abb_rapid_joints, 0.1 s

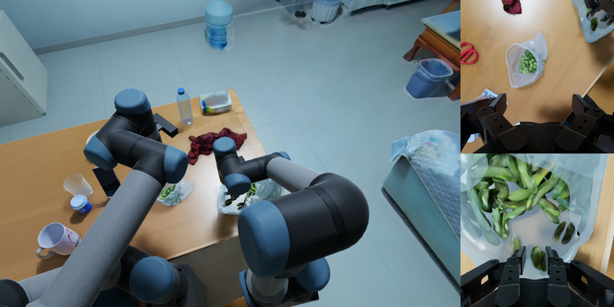R joints -165 -84 131 -126 -92 84, 324 -20 46, -16 -9 -98, -92 -34 18, 27. L joints -205 -116 116 -89 -89 18, 328 226 299, -2 2 -100, -68 -73 0, 85. Camera -116 11 1027, 55 -3 -84, -6 -100 0
T_ROB_R: MoveAbsJ [-165.3,-84.3,130.9,-126.5,-92.5,84.4], vmax, fine, tool0;
T_ROB_R: g_MoveTo 26.8;
T_ROB_L: MoveAbsJ [-205.1,-116.0,116.3,-88.6,-89.4,17.5], vmax, fine, tool0;
T_ROB_L: g_MoveTo 84.9;

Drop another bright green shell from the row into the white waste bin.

T_ROB_R: MoveAbsJ [-166.1,-83.8,129.6,-123.7,-91.3,84.3], vmax, fine, tool0;
T_ROB_R: g_MoveTo 26.9;
